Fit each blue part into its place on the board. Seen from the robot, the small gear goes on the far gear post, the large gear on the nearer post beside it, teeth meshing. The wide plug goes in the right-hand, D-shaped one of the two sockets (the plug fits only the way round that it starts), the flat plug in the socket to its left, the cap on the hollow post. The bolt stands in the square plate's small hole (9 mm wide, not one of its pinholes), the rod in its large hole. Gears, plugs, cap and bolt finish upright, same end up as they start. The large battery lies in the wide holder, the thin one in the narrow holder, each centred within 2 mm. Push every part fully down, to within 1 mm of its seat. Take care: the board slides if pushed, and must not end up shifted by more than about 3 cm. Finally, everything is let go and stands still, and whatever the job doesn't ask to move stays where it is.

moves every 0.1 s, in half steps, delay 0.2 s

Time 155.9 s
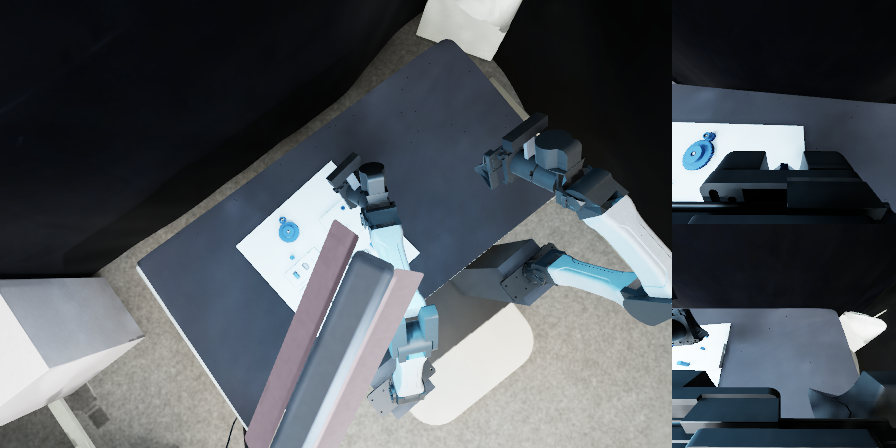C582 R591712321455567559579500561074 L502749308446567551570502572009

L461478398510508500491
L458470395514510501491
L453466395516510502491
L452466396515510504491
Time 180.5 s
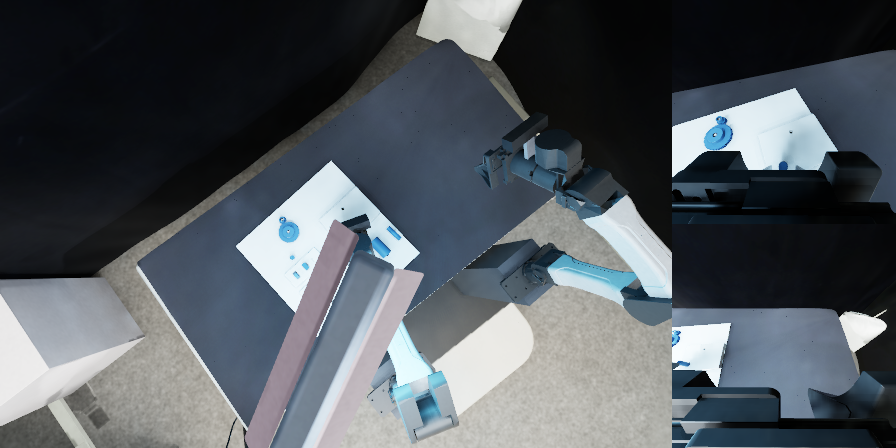C582 R591712321455567559579500561074 L507751279473565571594500535036

L495528506494500498500
L494518508496500499500
L493512512498500499500
L493506512498500499500
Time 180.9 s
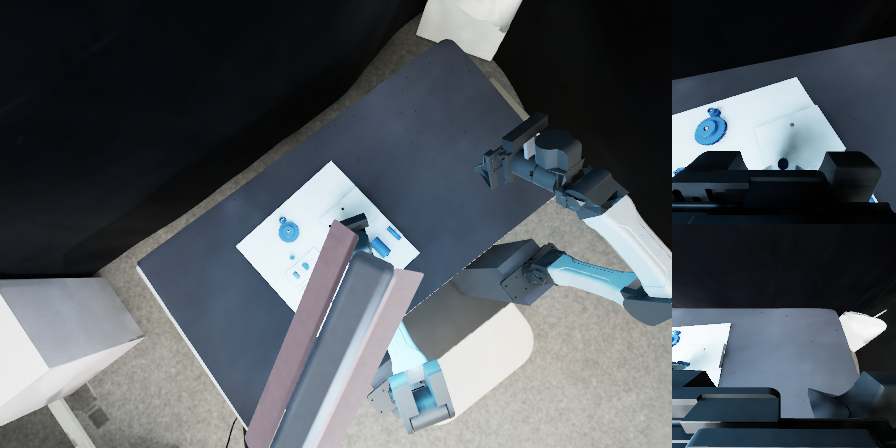C582 R591712321455567559579500561074 L507758279475569567593500535036

L493502515
L492494517
L491492518502500501500
L491492518
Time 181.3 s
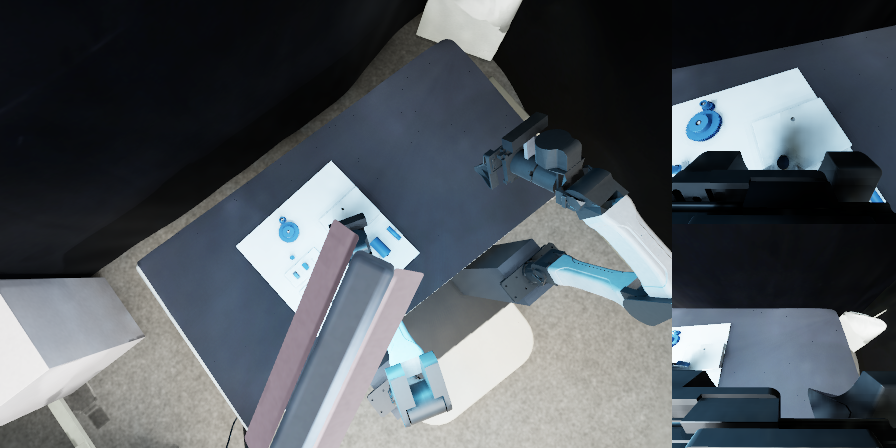C582 R591712321455567559579500561074 L507762278476572565593500535036

L491492518
L492492514
L493492512
L494492511
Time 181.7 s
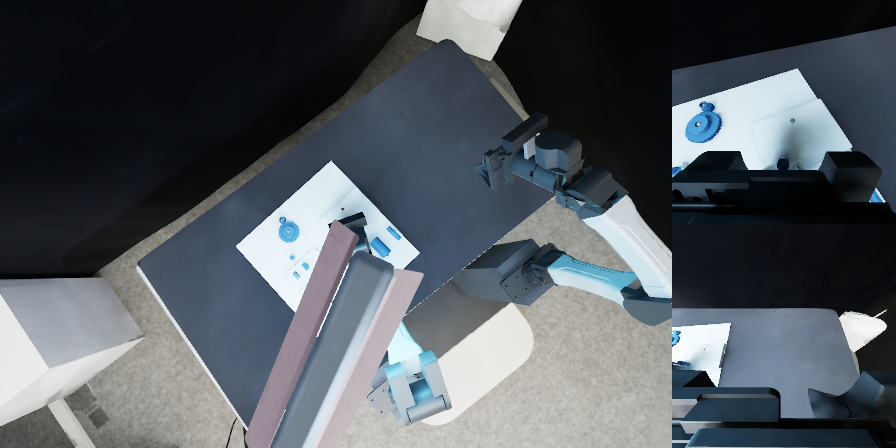C582 R591712321455567559579500561074 L507762279476572565593500535036

L495492509
L494492508
L495492506
L496492505
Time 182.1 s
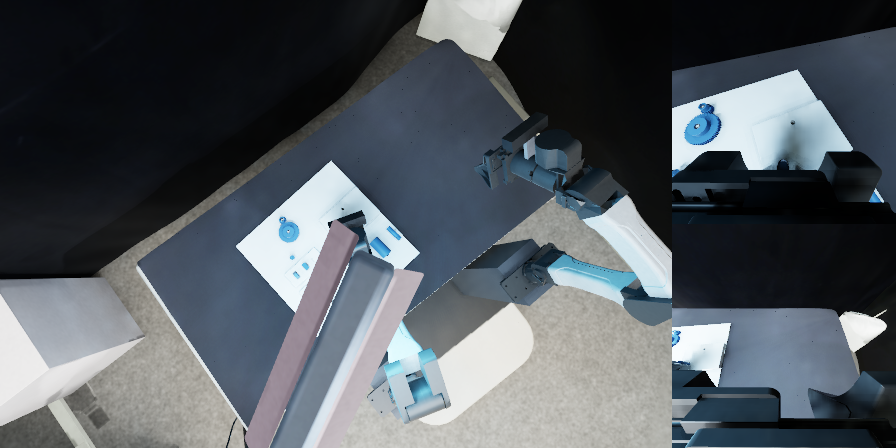C582 R591712321455567559579500561074 L507762279476572565594500535036

L496494502
L497494500
L498496499
L498496499
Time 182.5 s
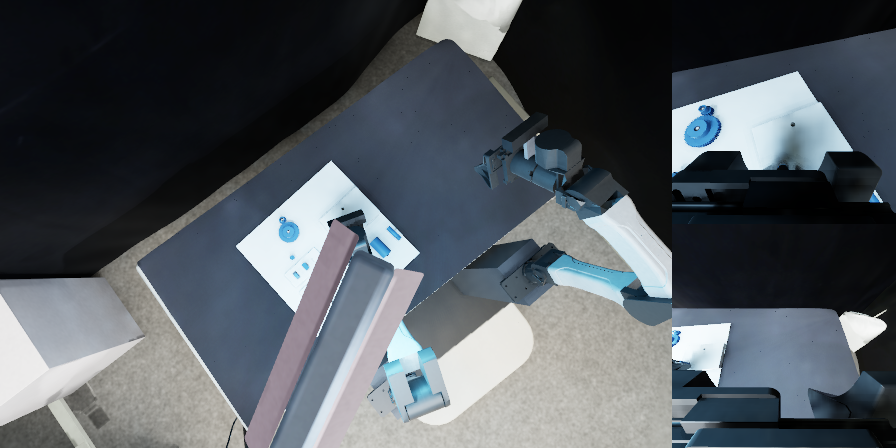C582 R591712321455567559579500561074 L506761280476572565594500535036

hold
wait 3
L500498497500498500464
L498498499502498501464
L500498500503500500478
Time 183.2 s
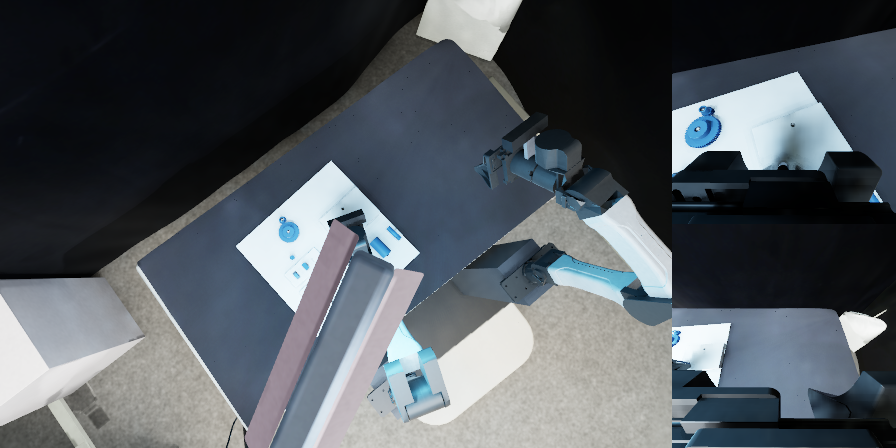C582 R591712321455567559579500561074 L506761280476572565594500535029

L503498500501500498487
L503498500501500498487
L503498500501500498487
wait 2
L503486500
L503472500
L501448496503498500490
L501424493
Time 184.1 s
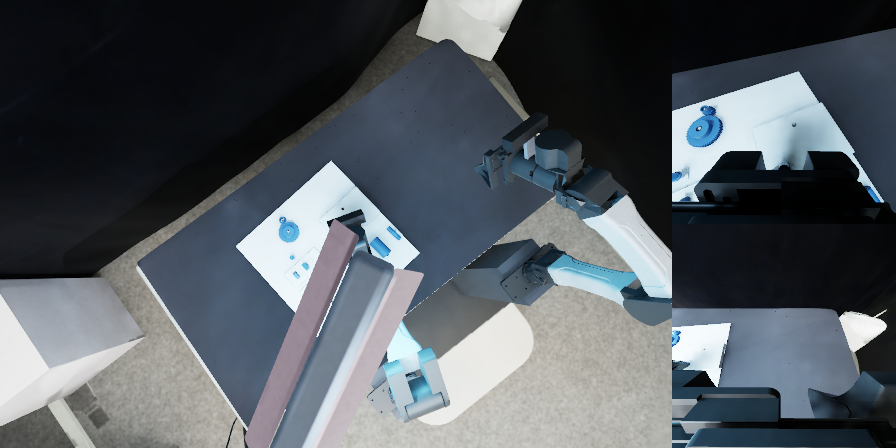C582 R591712321455567559579500561074 L506761280475572565593500536013

L497410475503492500490
L493410454502488501490
L488438425500482500490
L484466401500478500490
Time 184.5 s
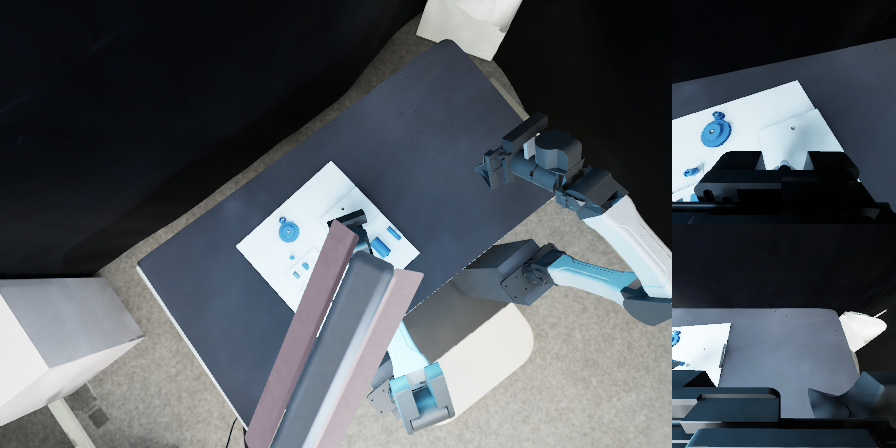C582 R591712321455567559579500561074 L506752279474570566593500537013

L483498380496474499490
L487522368492472497490
L488526373492474497490
L487520380496474499490
